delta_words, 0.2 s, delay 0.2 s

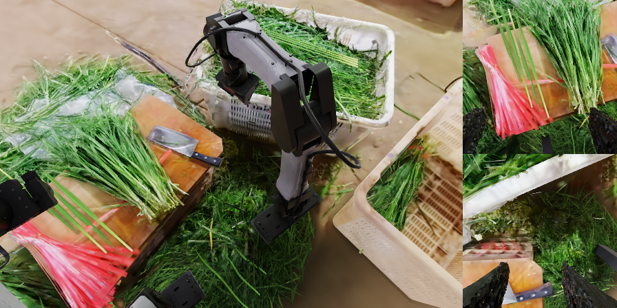R 18 616 468, 13 99 8, 77 -4 -64, 50. L -380 455 111, -27 88 40, 81 -1 58, 94. Camera 1066, -1 91 42, 100 1 0

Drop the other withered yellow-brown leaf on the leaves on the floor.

R right 53 down 6 away 128 tipaway 6 cw 10 tipright 3 close 1 L right 0
